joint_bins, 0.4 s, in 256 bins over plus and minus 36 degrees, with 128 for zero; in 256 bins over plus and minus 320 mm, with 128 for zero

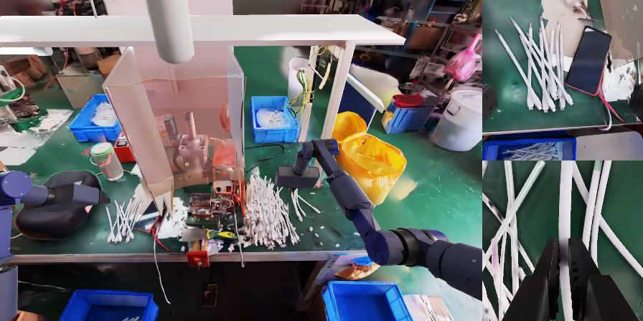R joints -38 99 93 -39 -11 71 10, 707 -223 60, 25 -2 -97, -8 -100 0, 5. L joints 49 90 -94 -96 -12 102 -6, 547 459 202, 50 -21 -84, 0 -97 24, 82. Base. Camera 87 0 793, 74 -2 -67, -2 -100 0

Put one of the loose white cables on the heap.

127 128 127 123 128 132 128 0 128 128 128 128 128 128 128 255 128 128 128
